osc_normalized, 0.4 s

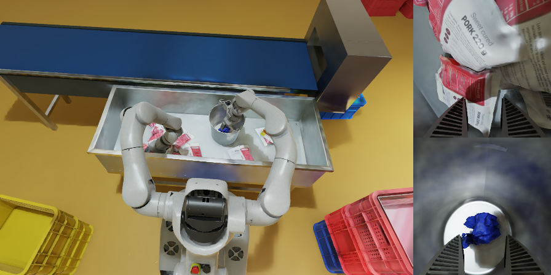R 645 -93 93, 24 13 -96, 55 -84 2, 70. L 405 382 43, -4 56 -83, -48 -74 -48, 56. Camera -193 -10 1285, 53 3 -85, 8 -100 1

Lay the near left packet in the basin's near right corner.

[-0.052, -0.003, 0.297, 0.028, -0.034, -0.007, -0.17, 0.065, 0.098, -0.004, -0.010, -0.014, -0.009, 0.13]
